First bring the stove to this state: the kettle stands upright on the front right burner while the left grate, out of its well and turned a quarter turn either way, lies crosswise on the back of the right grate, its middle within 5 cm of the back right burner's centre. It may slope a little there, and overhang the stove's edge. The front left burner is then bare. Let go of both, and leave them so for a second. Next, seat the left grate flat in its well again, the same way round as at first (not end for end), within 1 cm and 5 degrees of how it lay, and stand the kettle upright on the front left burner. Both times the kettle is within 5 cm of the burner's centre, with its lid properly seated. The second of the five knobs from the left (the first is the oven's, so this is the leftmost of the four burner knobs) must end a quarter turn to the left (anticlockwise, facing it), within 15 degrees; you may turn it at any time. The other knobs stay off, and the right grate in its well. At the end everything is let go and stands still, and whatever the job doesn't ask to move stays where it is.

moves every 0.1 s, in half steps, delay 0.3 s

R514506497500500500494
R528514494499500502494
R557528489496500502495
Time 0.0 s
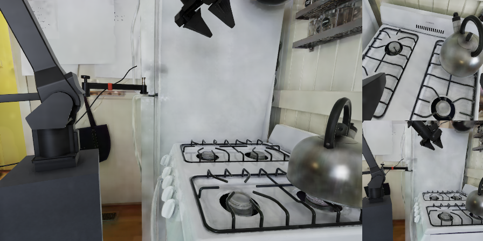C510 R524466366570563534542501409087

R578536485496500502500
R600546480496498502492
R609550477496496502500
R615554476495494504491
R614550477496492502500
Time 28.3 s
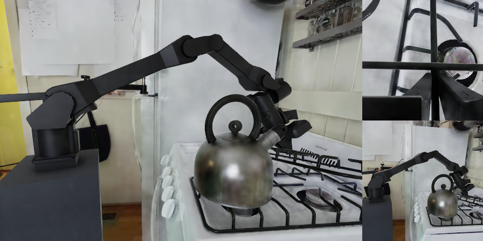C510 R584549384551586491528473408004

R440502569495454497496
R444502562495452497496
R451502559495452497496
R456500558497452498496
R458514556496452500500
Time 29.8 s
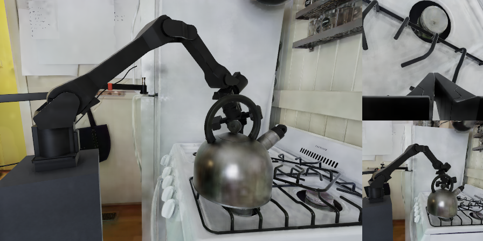C510 R561544421548582532585465461000

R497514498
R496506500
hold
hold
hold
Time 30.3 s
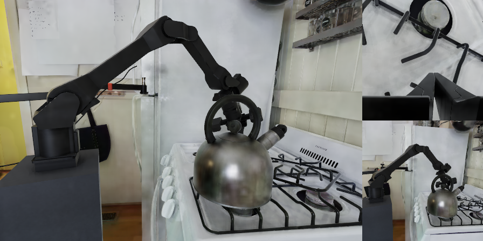C510 R561546420547583531586466461000

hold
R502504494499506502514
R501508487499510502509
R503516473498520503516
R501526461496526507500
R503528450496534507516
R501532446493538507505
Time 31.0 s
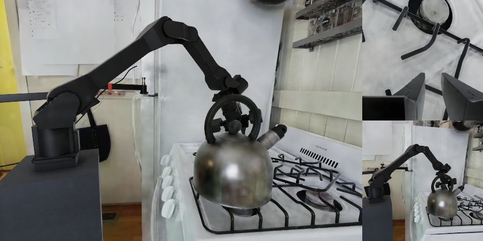C510 R561548418547584527583467456009

R501530453494534506514
R501524461493528503507
R501516472496520502505
R500510481496512502500
R501504491499506502500
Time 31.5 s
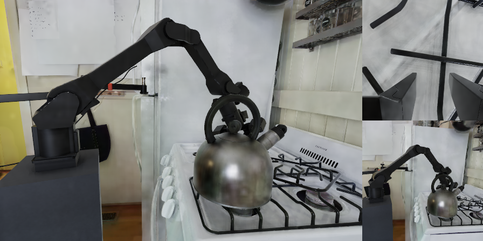C510 R561554406549587509569468435036

hold
hold
hold
R512510500
R522516499499500497500
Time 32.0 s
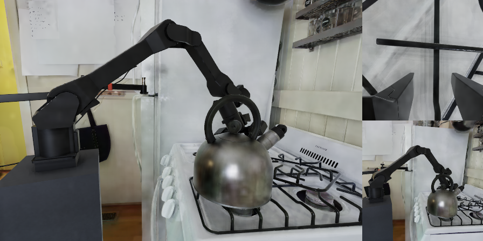C510 R561555403548587505566468432034

R529526499
R529532502499502497500
R524526503
R515520502
R511514502
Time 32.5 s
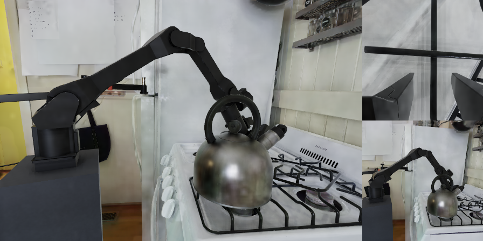C510 R565559404550587505565467432034

R506512502
R503504502500500500466
R500504500500500500466
R501498503500500500481
hold
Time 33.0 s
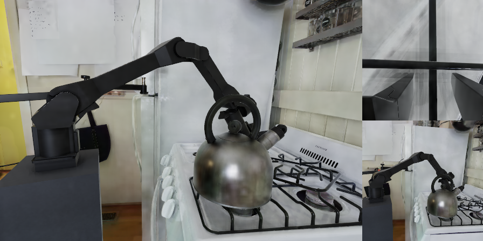C510 R568564404550586504564466431020

hold
hold
hold
hold
hold
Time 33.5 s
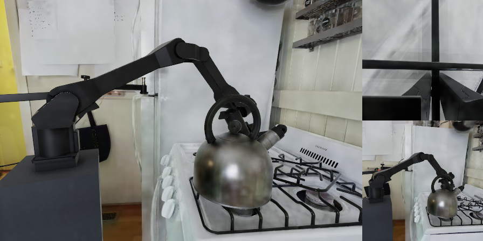C510 R568564404550587504564466431005

hold
R500492500
R502482501
R503468502502500497496
R506452502
R508444503
R510440504
R507448504
R505458503
R505466503
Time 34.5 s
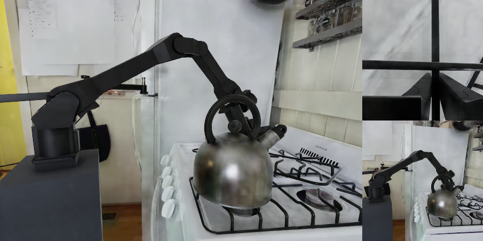C510 R568557403549587503565467431005

R507468504
R505476503
R507482504
R507486504
R508486503
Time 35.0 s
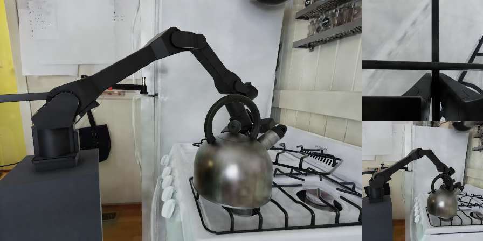C510 R567552403549587503565467431005

R505488503
R505486503
R503490502
R503492502
R502496501
R500498500
hold
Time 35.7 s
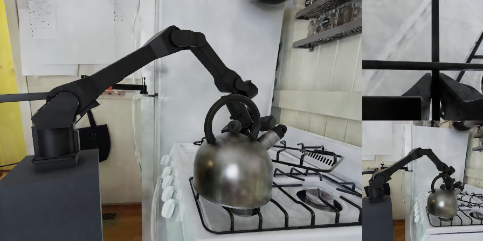C510 R568551404550587504564466431005

R497500505500496500496
R493500512500490500496
R485500524501482498496
R480500532503476499496
R473498542506468499496
R468500551506462499496
R469496553507458497496
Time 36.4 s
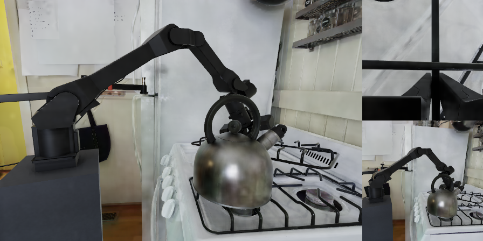C510 R566551407550586510571466438005

R468496558509456496496
R473498558508456498496
R475500558506456499496
R484502556501454498496
R492506554499454497496
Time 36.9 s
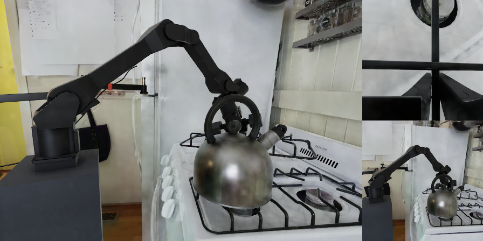C510 R559550421543584533588469464005

R500516552499454497496
R506526551498456499496
R509542541500464500496
R506558532500470500496
R504556517500484500496
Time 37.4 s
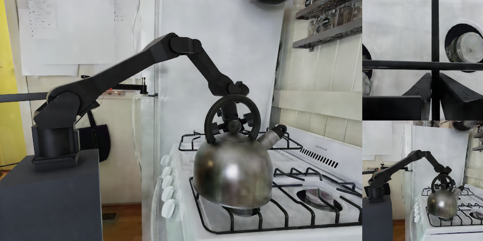C510 R558554434528584547595468499005

R500544507500492500496
R499530502
R496526500499498502496
R497518498
R497514498
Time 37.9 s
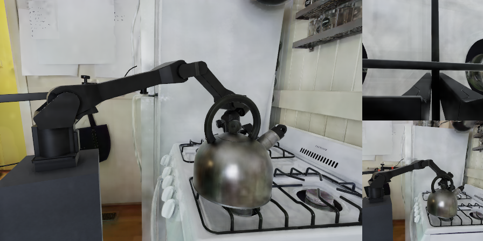C510 R559566438522584550594468512005

R494516498
R493512503
R495510504
R497506505
R494506501
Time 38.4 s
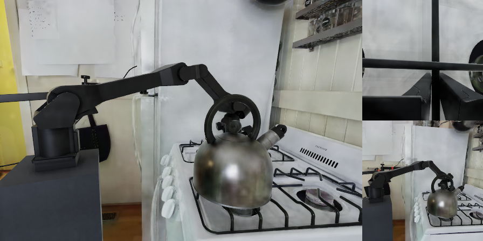C510 R559567439522583551594468513005

R494510498
R494512498
R497508498
R495508497
R496506500
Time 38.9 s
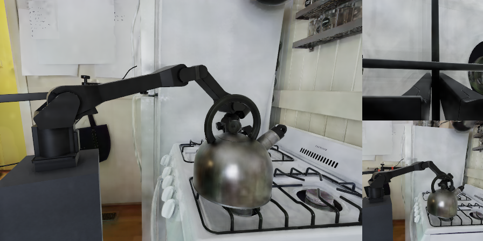C510 R559567439522583551594468513005

R496508500
hold
R498502499499500502526
R498502499499500502526
R497504501499500502521
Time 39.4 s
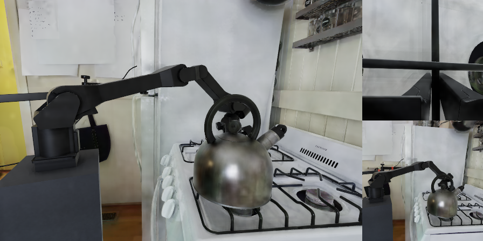C510 R559567439522583551594468513005

hold
hold
hold
hold
hold
